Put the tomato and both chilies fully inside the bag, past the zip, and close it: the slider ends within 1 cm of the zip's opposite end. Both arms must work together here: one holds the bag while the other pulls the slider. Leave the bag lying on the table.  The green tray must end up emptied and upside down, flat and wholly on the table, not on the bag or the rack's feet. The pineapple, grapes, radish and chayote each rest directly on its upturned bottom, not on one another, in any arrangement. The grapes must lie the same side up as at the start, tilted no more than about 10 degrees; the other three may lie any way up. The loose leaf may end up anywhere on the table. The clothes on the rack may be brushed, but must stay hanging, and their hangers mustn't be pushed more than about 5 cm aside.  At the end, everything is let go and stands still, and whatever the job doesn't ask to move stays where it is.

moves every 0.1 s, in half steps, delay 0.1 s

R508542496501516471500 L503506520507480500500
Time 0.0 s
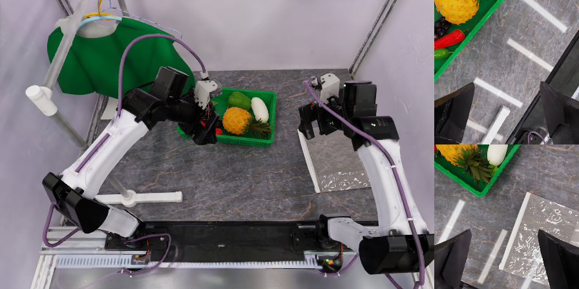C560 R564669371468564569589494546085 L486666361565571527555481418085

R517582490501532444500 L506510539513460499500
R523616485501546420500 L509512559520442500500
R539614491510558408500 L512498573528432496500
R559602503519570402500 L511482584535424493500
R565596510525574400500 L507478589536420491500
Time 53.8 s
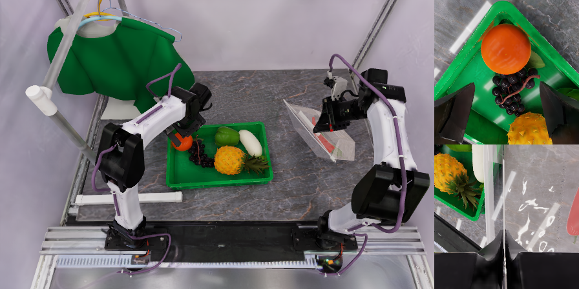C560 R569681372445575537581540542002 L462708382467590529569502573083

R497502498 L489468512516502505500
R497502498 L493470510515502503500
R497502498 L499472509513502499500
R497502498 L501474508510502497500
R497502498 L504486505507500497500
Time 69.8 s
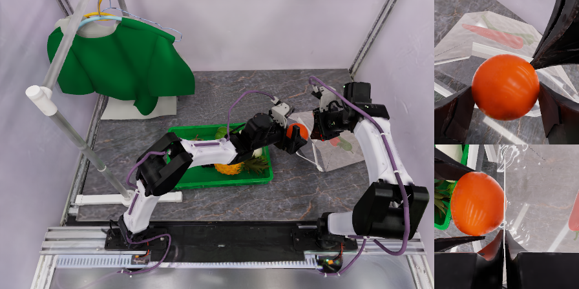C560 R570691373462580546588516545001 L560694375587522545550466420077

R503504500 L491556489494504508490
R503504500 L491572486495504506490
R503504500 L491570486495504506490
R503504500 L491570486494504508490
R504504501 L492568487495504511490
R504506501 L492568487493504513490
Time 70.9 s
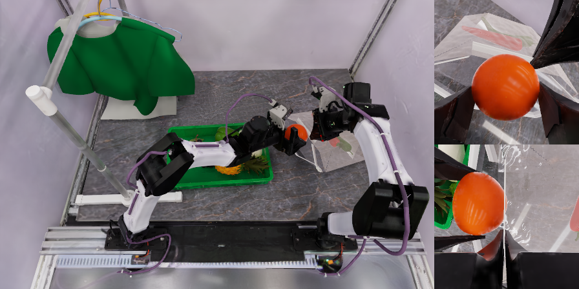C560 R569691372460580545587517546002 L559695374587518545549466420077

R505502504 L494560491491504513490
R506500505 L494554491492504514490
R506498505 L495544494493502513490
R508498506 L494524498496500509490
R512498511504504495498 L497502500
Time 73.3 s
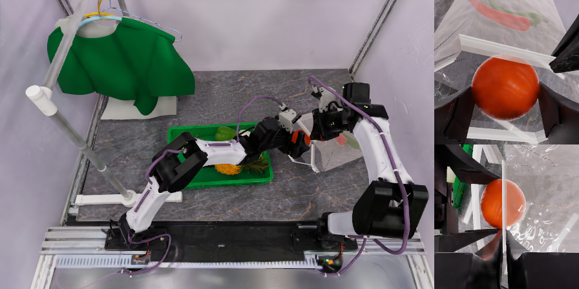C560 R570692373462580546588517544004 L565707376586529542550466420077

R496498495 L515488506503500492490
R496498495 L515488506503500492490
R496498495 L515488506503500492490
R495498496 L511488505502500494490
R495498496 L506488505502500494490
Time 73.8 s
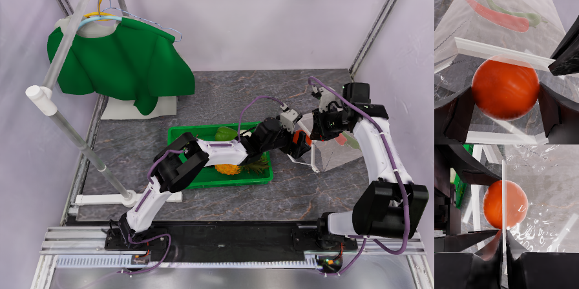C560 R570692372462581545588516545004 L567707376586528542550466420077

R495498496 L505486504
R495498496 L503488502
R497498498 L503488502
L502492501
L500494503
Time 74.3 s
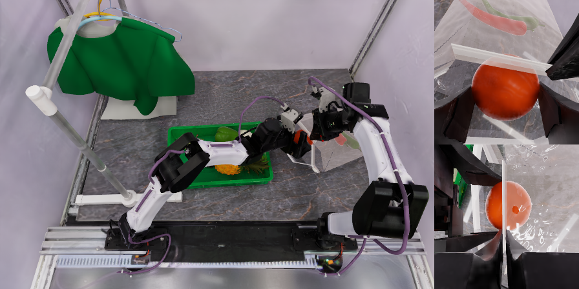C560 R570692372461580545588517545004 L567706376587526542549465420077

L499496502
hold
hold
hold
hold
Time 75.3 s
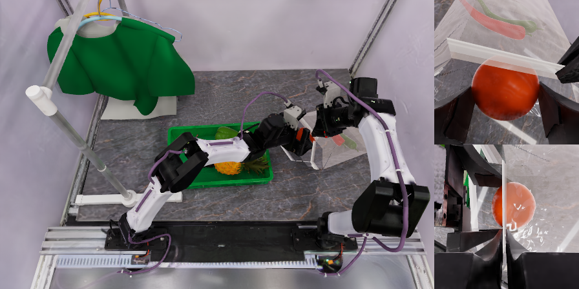C560 R570685373455578544586525544004 L568703377585533541551466421077

R490472490478496531497 L467438481484500535490
R490482490484498523497 L467456481487500528514
R491496491487498515498 L468474482491500523508
R494508491490498507498 L470490481494500515508
R496512495492498504498 L475494484496500512500
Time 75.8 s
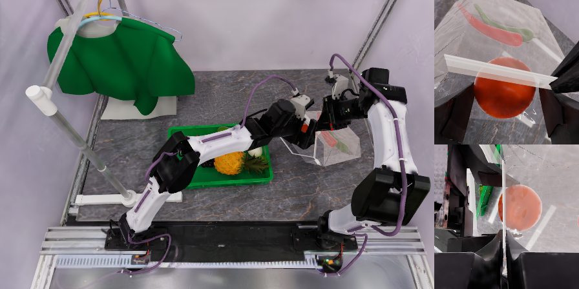C560 R569679373445574539582537543003 L567696376581544539555466423083

R498514496492500504498 L477494488497500510500
R498514496492500504498 L477492488499500509500
R500514497490500503498 L480494490499500509500
R502516497493502500498 L466480485500500507500
R506514499494502498498 L455472480
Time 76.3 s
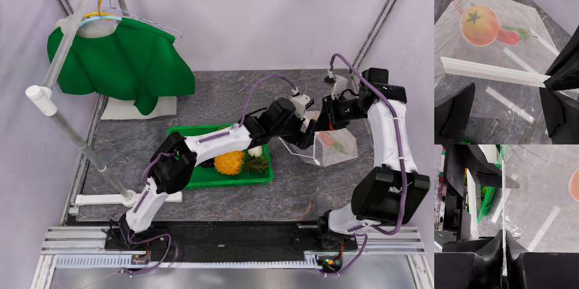C560 R568679372442573537580541544003 L565693374580546538555468423083

R508512499496504495498 L443462473
R510512500496504495498 L438458473
R510510500497504493498 L438440473
R508508499 L440424474
R506506499 L437410474
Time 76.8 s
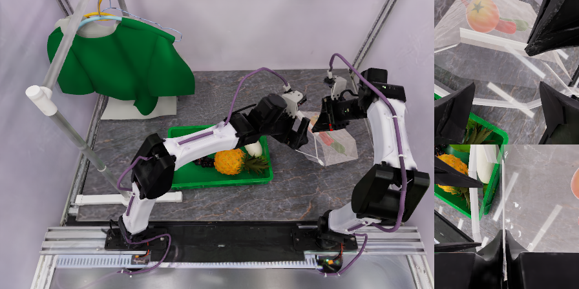C560 R569680372443574536581541543002 L554681368579548538556469424083

R501504498 L436400473
R492512511505498494499 L465442470478492489460
R486518527509494487499 L497482466459484478460
R485526541515494479499 L526516464442476468466
R481526553520492475499 L538542458430472464494
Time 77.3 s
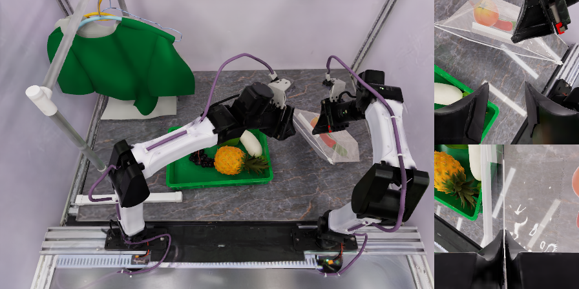C560 R568684372447578535583538541002 L545668363578548539560458432043

R483528562524492473499 L544540456424470458500
R485528568526494474499 L550522458426468449500
R486528571527494473499 L555512461429468444500
R486528574527494473499 L555510465431468442500
R486526574527494473499 L551518478432468441500
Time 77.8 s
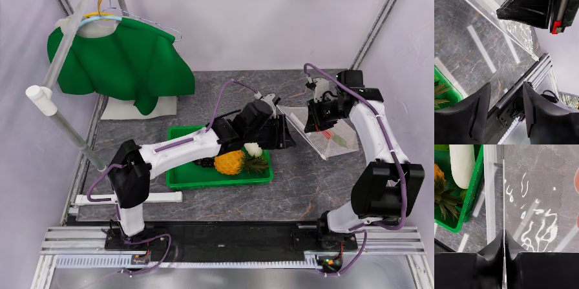C560 R565691379458582539585521547002 L548681356578552535562427472040

R486524574527494473499 L547528487432468441500
R489514559524496480499 L545542496433468442500
R494502545521496488499 L546550501433468442500
R498492533516498495499 L543536502452480453500
R497488528515498496499 L536526501469490465500
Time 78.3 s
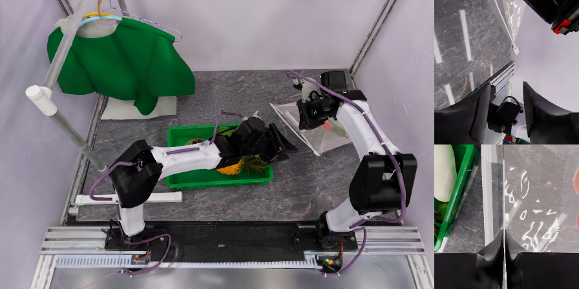C560 R563696385466584543586509550002 L551691355582545536543411515040

R495488524514496498499 L528502498485498477500
R494490523511496498499 L525488496492502480500
R493490517510496500499 L522498494496504485500
R493492513507496500499 L520504492497504488500
R494494508504496501499 L517508493499504492500
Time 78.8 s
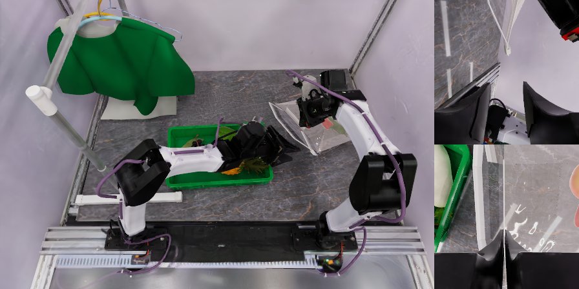C560 R563695388467582547586506550002 L554690355585540536534408521040

R496496505 L511514495
L505510496
L502502497
hold
hold
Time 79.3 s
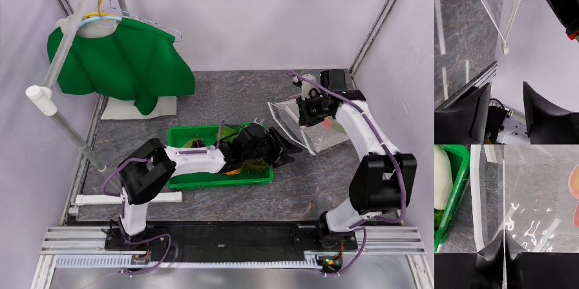C560 R563695388467582547586505551002 L555692355586538534532408522040

hold
R498496499
R498496499
R497496498
R498496499
R498496499 L521514508502498501494
R498496499 L544526517503494502494
R498496499 L563532526504492501495
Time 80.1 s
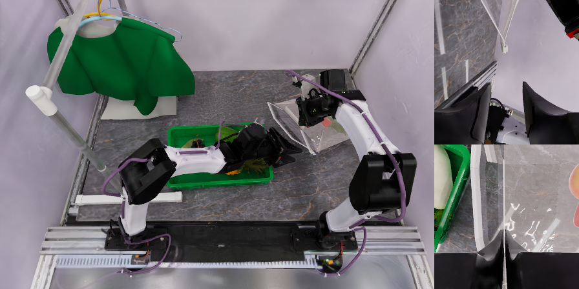C560 R563695388467582547586505551001 L556695354586540533534409522035

L571518534507488497500
L565494540507488493500
L558480542509490491500
L552476540507492490500
L547484537506492492500
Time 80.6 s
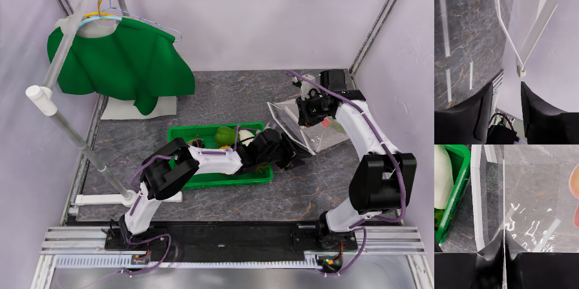C560 R563695388466582547586506552001 L568702358584541536535409522034

L533486529504494495500
L521486522504494495500
L509494519501494498465
L505498516500494500465
L504502515499494502477
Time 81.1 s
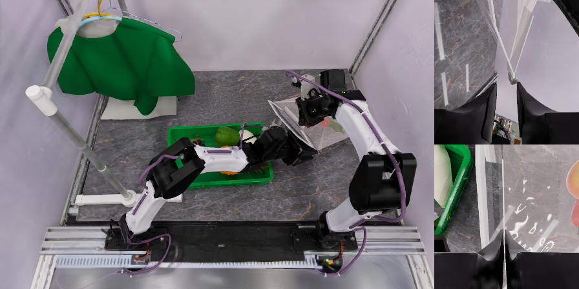C560 R563695388467582547585504553002 L572699359586536536531407519000

R497498500 L502508514498494503500
R497498500 L502508514498494503500
L500510510499494504500
L497512508499494504500
L495514506499496504500
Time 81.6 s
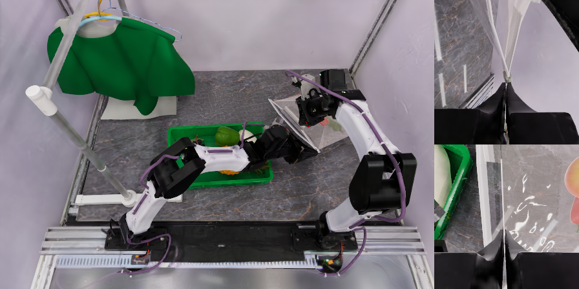C560 R563695389467582547585504553001 L573698360586536537530407520000

L495516506499496504500
L495516504
L495514504
R498500496 L496514502
R498500496 L496514502
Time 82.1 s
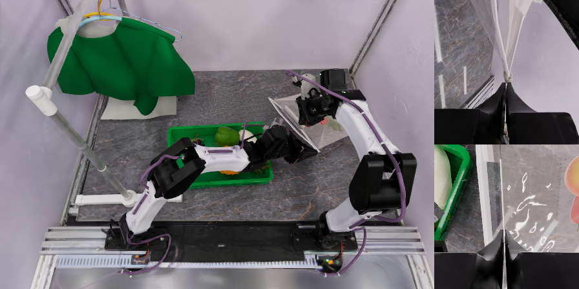C560 R563695389467581548585504552002 L573698360585536538530407520000

R499500494 L497512500
R499502494 L497510500
R499502494 L497508500
R499502494 L497506500
R499502494 L497506500
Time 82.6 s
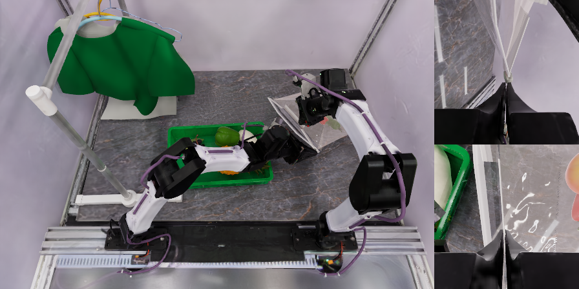C560 R563694389467581548586504552002 L572699360585537538531407521000

R498502496 L497506500
L497506500
L497504500
L497504500
L497504500
L497504500
L497504500
L498504499
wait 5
L487494493500500500540
L475488490500500500540
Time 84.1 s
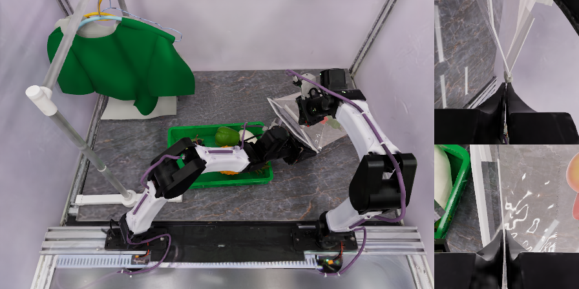C560 R563694389467581548586505551002 L572700360584538538532408521006

L465478484500500500533
L463444486505500494500
L477426491507502487500
R502498504 L492416497509502484500
R509498509506498495499 L506406499510504480500
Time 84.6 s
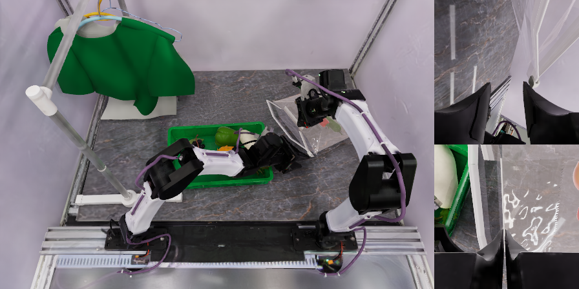C560 R561695386464582544586511550001 L564710358579548539541412526040

R515496516510498490499 L513396499509506477500
R517496517510498490499 L515394496510508475500
R516496519511498491499 L515392496509508474500
R514496518510498490499 L515394496509508474500
R514498515509498491499 L514408498509506477500
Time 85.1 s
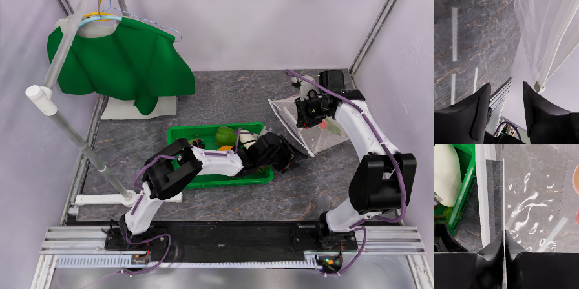C560 R561695387465582545586509551002 L564706358580545540539411524040

R512498511506500495499 L514434498506506482500
R507498507 L511468498503504490500
R505500504 L508496499
L506504499
L504506501
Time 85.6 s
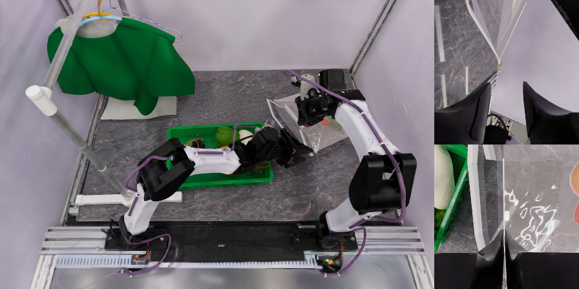C560 R562694388466582547585505552002 L565697357584537538532407521040

L503506502
L503508502
L503510502
L502512501
R498502496 L500516500
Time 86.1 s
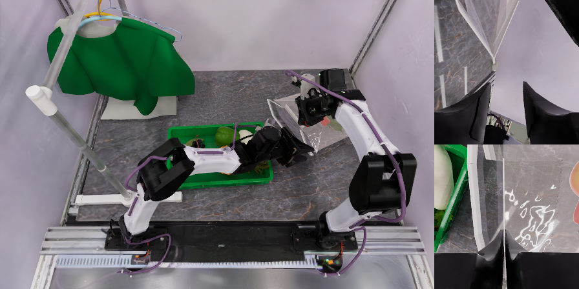C560 R563694389467581547585505552002 L566695358585536539530407520040

R498502496 L500516500
R498502496 L500516500
R498502496 L500512500
R497502498 L500506500
R497502498
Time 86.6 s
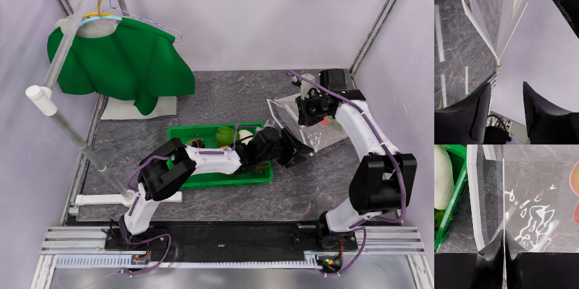C560 R563694389467581548585505552002 L566697358584537538532407521040

R497502498
R497502498
R498502499 L495512504
R500502497 L491522509
L493522507
L491522506
L503524507
L515526511
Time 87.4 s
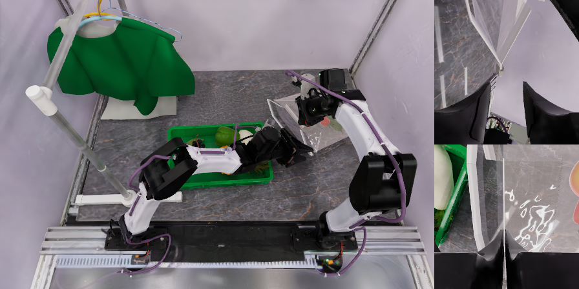C560 R563694389467581548585505552001 L566698359584537539531407521040

L524530515
L532524518
L522508514
L511500508
hold
